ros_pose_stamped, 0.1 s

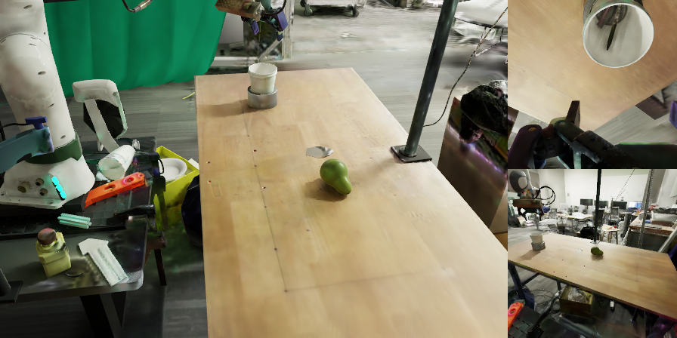R 556 338 211, 29 28 -91, -70 71 0, 85. Camera 403 -874 612, 7 81 -59, 100 -9 0
pose: {position: {x: 0.5559, y: 0.3382, z: 0.2109}, orientation: {x: -0.371, y: 0.905, z: 0.078, w: 0.191}}
gripper: {position: 0.0846}

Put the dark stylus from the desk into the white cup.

pose: {position: {x: 0.5565, y: 0.3392, z: 0.2110}, orientation: {x: -0.371, y: 0.906, z: 0.078, w: 0.191}}
gripper: {position: 0.0850}
